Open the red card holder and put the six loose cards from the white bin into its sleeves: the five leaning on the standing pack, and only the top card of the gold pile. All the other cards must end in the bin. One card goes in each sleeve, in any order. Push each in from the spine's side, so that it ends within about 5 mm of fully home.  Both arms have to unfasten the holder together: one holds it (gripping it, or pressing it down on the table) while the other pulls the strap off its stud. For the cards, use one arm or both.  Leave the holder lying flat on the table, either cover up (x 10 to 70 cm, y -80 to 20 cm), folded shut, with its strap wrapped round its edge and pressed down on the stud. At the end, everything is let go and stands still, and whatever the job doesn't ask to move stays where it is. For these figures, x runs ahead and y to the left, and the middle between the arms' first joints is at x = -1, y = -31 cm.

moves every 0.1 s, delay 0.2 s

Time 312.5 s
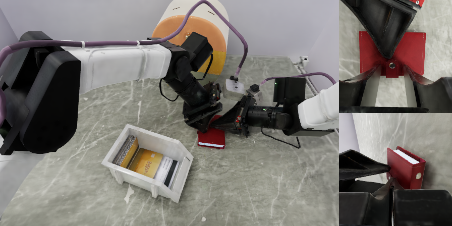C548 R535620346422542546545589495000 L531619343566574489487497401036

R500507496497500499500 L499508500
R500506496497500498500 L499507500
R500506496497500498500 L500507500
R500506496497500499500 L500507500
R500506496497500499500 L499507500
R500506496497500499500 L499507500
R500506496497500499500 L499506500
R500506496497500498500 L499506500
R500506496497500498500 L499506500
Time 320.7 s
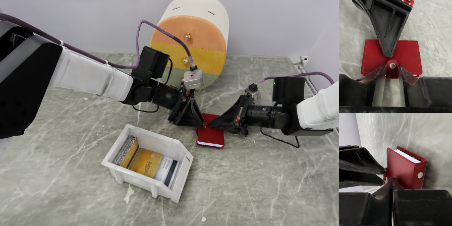C548 R533619346420540544543590497000 L528615343594532484486491401019

R505510498497503496500 L503496502
R505510498497503496500 L503496502
R505510497497503496500 L503496502
R505510498497503496500 L503497502
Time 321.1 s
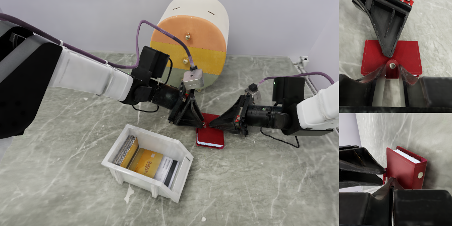C548 R533619346420540544543590497000 L528615343594531484486492401019

R505510497497503496500 L503497502
R505510497497503496500 L502497502
R505511497497503496500 L502497502
R505511497497503496500 L502498502
R505511497497503496500 L502499502
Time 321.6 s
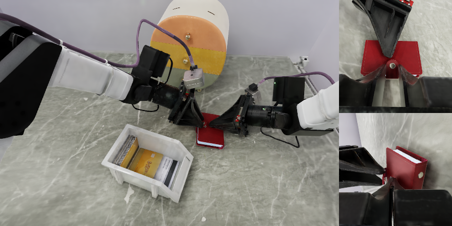C548 R533619346420540544543590497000 L528614343593532484486492401019

R505511497497503496500 L498501503501498500504
R505511497497503496500 L495503505
R504511497497503496500 L492504505500497500500
R504511497497503496500 L493504504
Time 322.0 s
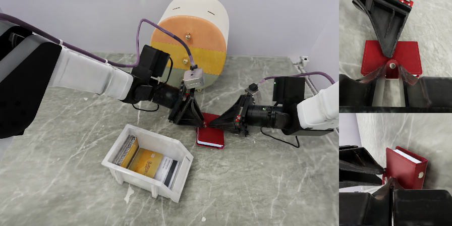C548 R533619346420540544543590497000 L528614343593532484486492401019

R505511497497503496500 L491506504499497501500
R505511497497503496500 L489508504499497501500
R505512497497502496500 L486510505498496501500
R505511497497502496500 L485511505498496502500
R505512497497503496500 L486511504498496502500
R505512496496503495500 L486512504498495503500
R505512497496503495500 L486513504497495503500
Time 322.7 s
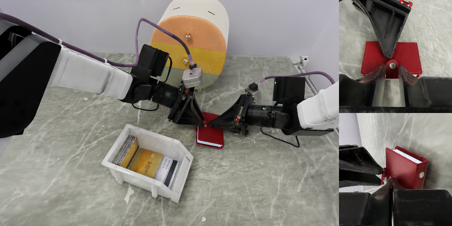C548 R533619346419539544543590497000 L528613343594530483485492401019

R505513496496503495500 L486513504497495503500
R505513496496503495500 L486515504497495503500
R505513496496503495500 L487515503497495503500
R505513496496503495500 L487515504497496504500
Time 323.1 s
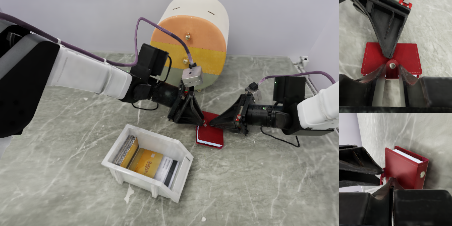C548 R533619346419539544543590498000 L528613343594530484485493401019

R505513496496503495500 L489515504496496504500
R506514496495503495500 L490515503496496504500
R506514496495503496500 L491515503496496505500
R507514496495503496500 L492514503496497505500
